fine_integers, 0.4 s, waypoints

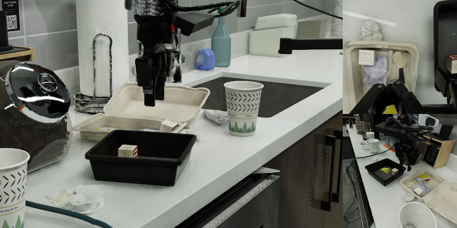R 507 485 111, 3 2 -100, -99 14 -3, 49. Camera -592 232 366, 95 19 -25, 19 -98 0
50716,48472,11122,-20346,23504,-106,4872

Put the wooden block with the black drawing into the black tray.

60026,47218,8262,-19568,24346,-502,4841
